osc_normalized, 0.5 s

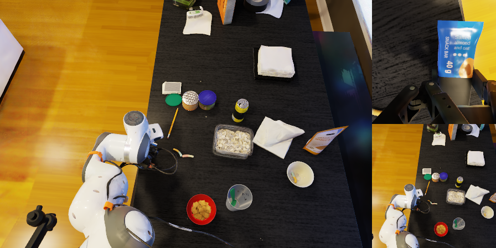R 501 421 38, -3 0 -100, 7 100 0, 48. Camera 170 128 1137, 43 13 -89, 29 -96 0

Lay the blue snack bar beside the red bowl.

[-0.033, -0.028, 0.022, -0.001, -0.001, 0.027, -0.09]
